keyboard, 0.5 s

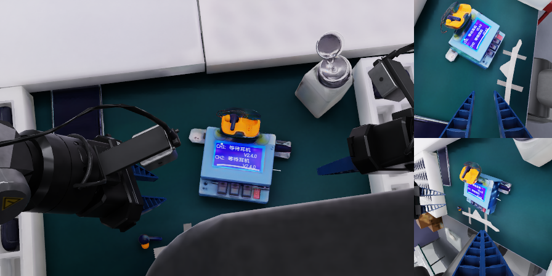R 158 731 113, -66 74 -10, 74 67 10, 0. L -74 777 94, 56 83 4, 37 -21 -90, 30. Camera 864, 0 98 21, 100 0 0

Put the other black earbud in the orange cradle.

L> a23 f16 s21 i5 e10 l8
